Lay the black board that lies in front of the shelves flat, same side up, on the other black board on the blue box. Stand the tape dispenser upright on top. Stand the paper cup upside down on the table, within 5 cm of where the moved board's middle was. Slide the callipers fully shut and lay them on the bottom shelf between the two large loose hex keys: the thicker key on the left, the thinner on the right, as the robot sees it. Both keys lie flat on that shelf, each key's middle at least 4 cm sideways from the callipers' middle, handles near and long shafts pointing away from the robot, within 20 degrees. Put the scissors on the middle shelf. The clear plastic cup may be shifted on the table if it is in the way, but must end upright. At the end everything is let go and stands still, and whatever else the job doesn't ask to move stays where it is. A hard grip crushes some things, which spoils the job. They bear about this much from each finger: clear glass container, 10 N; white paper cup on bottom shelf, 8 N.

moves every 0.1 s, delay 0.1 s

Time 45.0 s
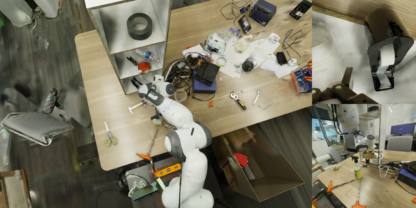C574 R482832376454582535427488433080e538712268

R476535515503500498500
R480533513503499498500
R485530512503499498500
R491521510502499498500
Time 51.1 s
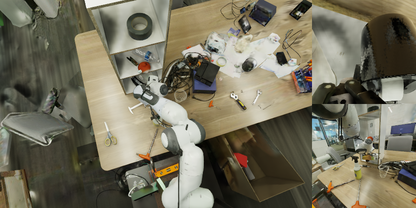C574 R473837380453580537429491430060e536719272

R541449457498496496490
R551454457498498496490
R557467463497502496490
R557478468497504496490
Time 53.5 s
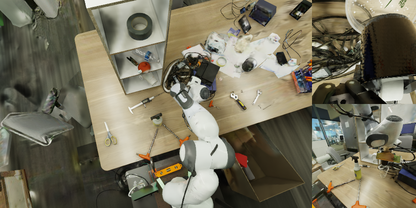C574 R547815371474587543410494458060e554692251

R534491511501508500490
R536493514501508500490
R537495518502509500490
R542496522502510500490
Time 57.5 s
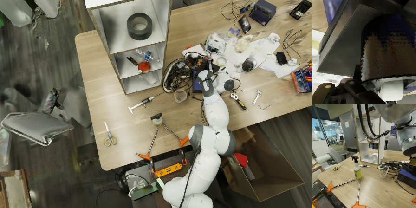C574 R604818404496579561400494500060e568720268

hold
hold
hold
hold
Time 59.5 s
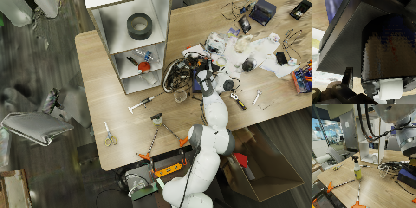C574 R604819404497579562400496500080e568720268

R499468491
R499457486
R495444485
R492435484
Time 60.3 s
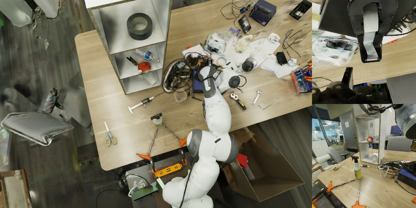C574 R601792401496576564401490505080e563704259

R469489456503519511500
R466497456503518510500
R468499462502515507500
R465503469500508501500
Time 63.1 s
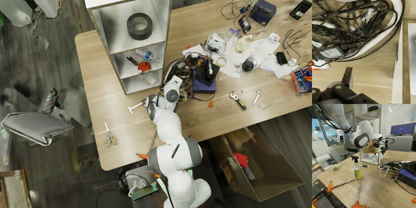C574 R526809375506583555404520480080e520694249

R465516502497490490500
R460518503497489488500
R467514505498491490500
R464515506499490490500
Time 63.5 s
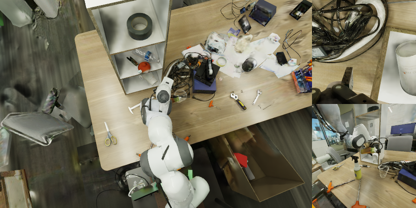C574 R516813373508585552408526471080e512696247

R463517506498489489500
R459519506497488488500
R467515507498491491500
R468515507499492491500
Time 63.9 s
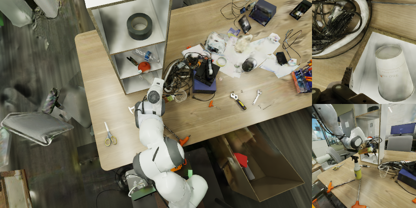C574 R505817371510586550414533461080e504700246

R471514507499492491500
R473513507499492491500
R474512507499493492500
R477511507499494493500
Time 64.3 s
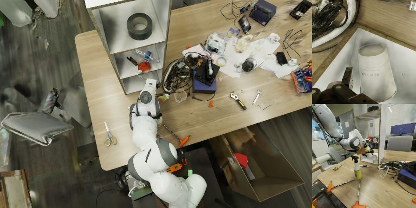C574 R497821371513586549419538454080e498704245

R483509508499495495500
R486508508500495495500
R488508508500496496500
R487508507500496496500
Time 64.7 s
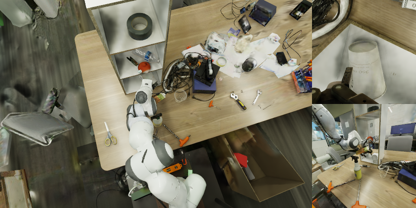C574 R493822371514586549423540451080e495706244

R486508506500496496500
R485507506500496495500
R487507506500496496500
R489506506500497496500
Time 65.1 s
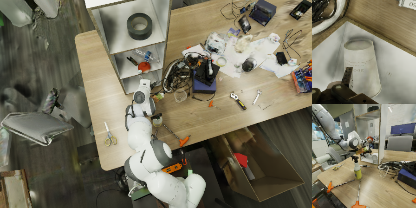C574 R490823371514586548425541449080e494707244

R493505506500498497500
R495504507500498498500
R495504507
R495504506
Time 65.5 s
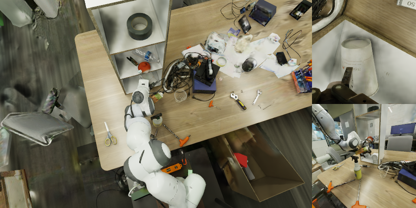C574 R489824371515586548426542448080e493708244

R496504506
R497504505
R499503503
R499502502
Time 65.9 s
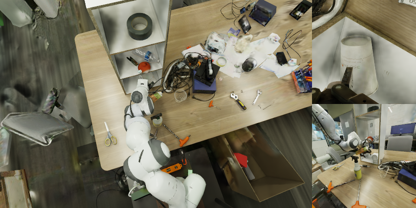C574 R488825372516586549427543447080e493709245

hold
hold
R499499498
R499499498
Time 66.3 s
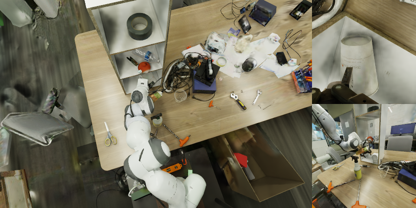C574 R488825373516586549427543447080e493710246

R499499498
R500499498
R500499498
R500498498
R500498498
R500498498
R500498498
R500499498
R500499498
R500499498
R501500498
R501500498
R501501498
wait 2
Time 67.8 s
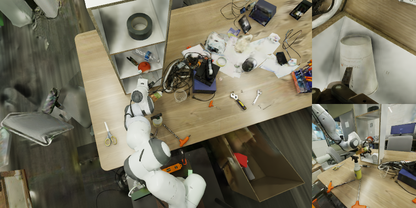C574 R488825372515586548427543447080e493709245

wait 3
R503505507501500499500
R507511514502500498500
R512520523503499497500
R515528533504499496500
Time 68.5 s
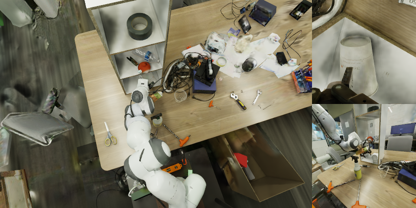C574 R489826372516586548427543447080e493710246

R517534542505498495500
R516537546505498494500
R514538548506497494500
R512537548506497495500
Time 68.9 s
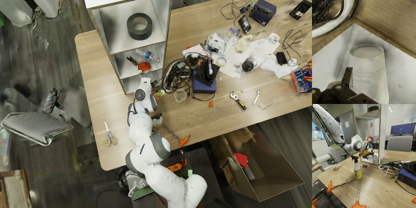C574 R495833379519585549428546448080e494717252

R506528538505497496500
R502525535505497497500
R498522534504497498500
R496517528504497498500
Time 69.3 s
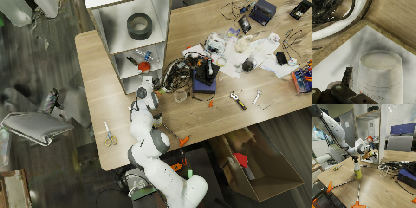C574 R499840387521583551431550448080e494726258

R495517527503498499500
R495517526502498499500
R495515522
R495516521
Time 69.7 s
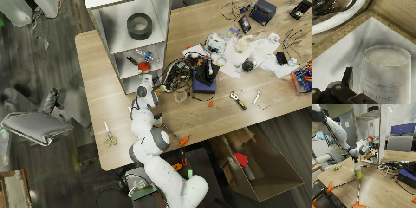C574 R498842392521582553432551448080e495731260

R496516519
R495516518
R495515515
R495515515
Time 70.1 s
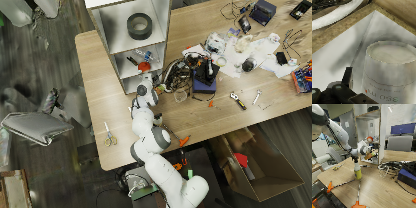C574 R498844395521582554432551448080e496735262

R495516515
R495516515
R496515513
R496514511
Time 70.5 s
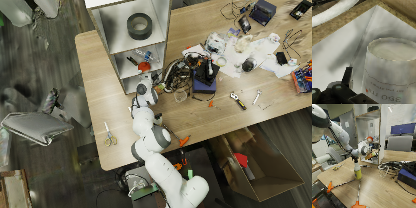C574 R497845397521582554432552448080e497737264

R497512509
R497511507
R497511506
R497511506
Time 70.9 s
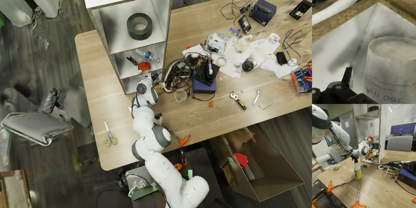C574 R497846398521582554432552448080e497739264

R497509506
R497506505
R497502504
R498500502
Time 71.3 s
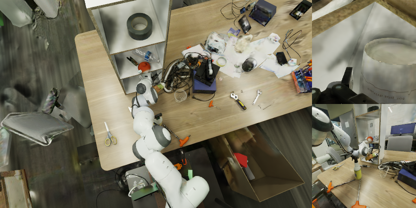C574 R497849399521582554432552448080e497742265

R499498501
R500497500
R501498499
R502499498
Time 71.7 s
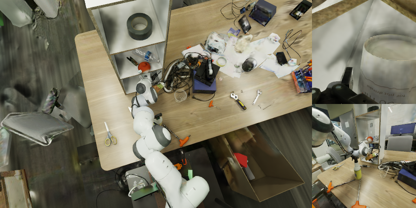C574 R496849400521582554432552448080e497743265

R502499498
R501499498
R501499498
R501499498
R501499498
R501499498
R501499498
R501499498
R501499498
R501499498
R500498498
R500498499
R499498499
R499499499
hold
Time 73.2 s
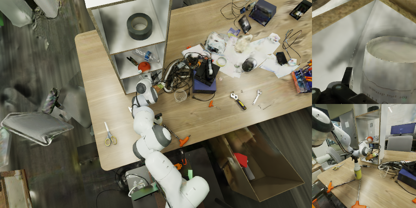C574 R497848400521582554432552448080e497742265

hold
hold
hold
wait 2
R500500501501500500490
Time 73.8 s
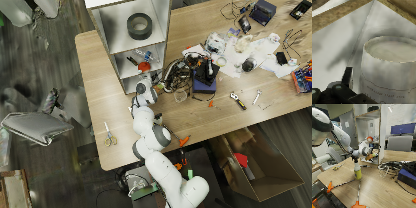C574 R496849400521582554432552448080e497742265

R500500501501500500490
R500500501501500500492
hold
hold
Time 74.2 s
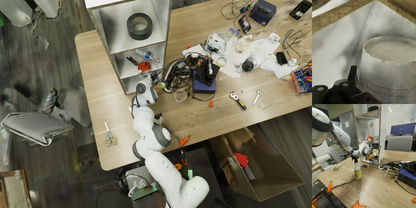C574 R496848400521582554433552448070e497742265

hold
hold
hold
hold
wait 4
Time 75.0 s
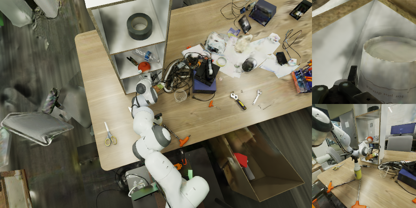C574 R496848400521581554432552448070e497742265

hold
R500495497
R501490494
R501486490
R501482487
R501485488
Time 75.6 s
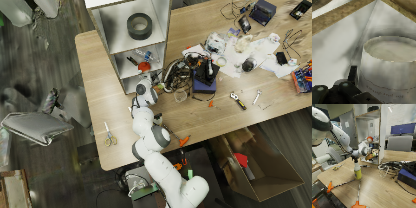C574 R497847399521580555433553448070e496741264

R501489490
R501493492
R501496494
R501497495
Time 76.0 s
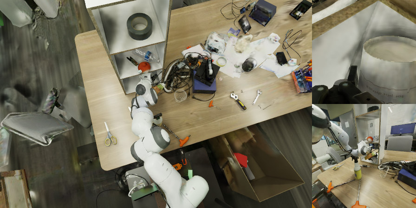C574 R497844398521581555432553449070e495738263

R500498497
R499498498
R498499499
R498500499
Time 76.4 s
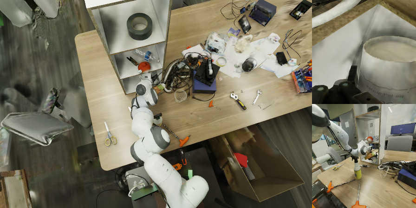C574 R497843397522581555432553449070e495736262

hold
hold
hold
hold
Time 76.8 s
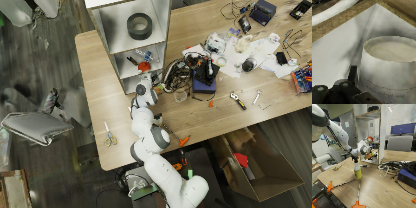C574 R497843396521581555432552448070e496736262

hold
R501500498499502503500
R501501494498504506500
R500500487495507511500
R500500480494511516500
R500498475492513520500
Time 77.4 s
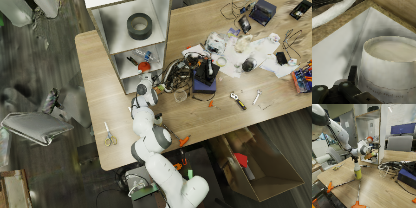C574 R496844395518583552428548449070e498733263

R500498471491515523500
R499497469490515523500
R499497468490516523500
R498497468488516522500
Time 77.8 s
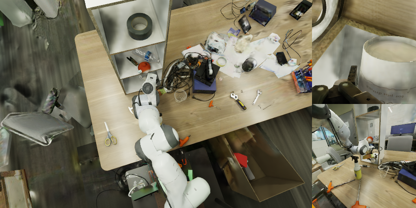C574 R495844388506589544414527457070e505725264

R497498467487516521500
R495498468485516520500
R494497469484516519500
R492497470483517519500
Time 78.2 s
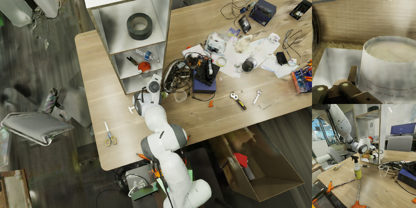C574 R493842381493593535405504469070e512717265

R491496471482518518500
R489496473480519517500
R488496475479519517500
R486495477478519516500
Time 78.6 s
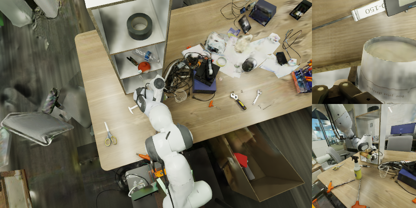C574 R490839373480596522403484483070e517712264

R484495481478519515500
R482494484478519515500
R480494487477519514500
R480494487477519514500
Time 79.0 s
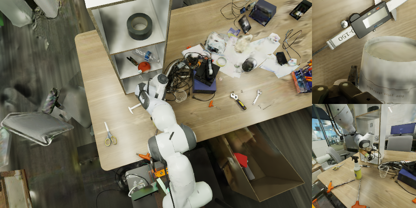C574 R485836366469595506405469503070e521710264

R480494489477519514500
R479494489477519514500
R479495490476519514500
R478496490476519514500
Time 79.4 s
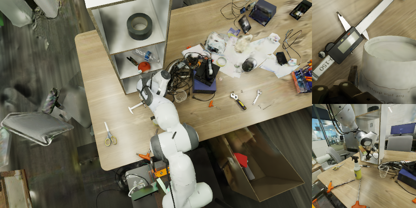C574 R479831361457590493412460524070e523710265

R478498491476519514500
R477500492476519513500
R477501492475518513500
R475501492475518514500
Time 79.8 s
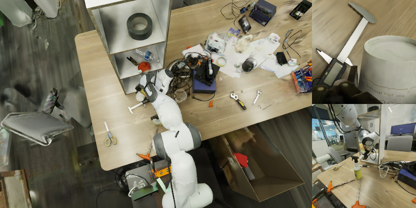C574 R472827356444581483423456545070e526711266

R474502491474517514500
R473504491474517514500
R471505490474516514500
R469507490473516514500
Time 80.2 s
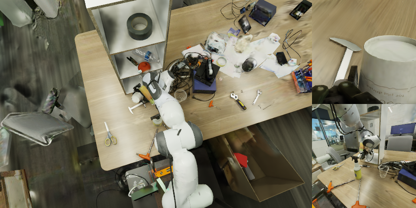C574 R465825351431568476436458565070e528714268

R468508489473515514500
R466510488473514514500
R465512488473514514500
R464514487472514514500
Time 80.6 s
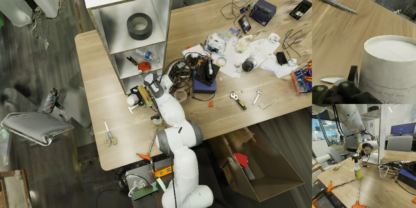C574 R455825346420553472450466580070e530718270

R463515487472513514500
R463516486471513515500
R464516486471512515500
R476514492478510511500
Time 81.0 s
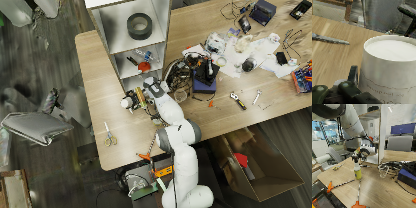C574 R443827340411535471463480591070e530723273

R480515494480509510500
R482514496481508509500
R482513496482508508500
R487518498485506506500
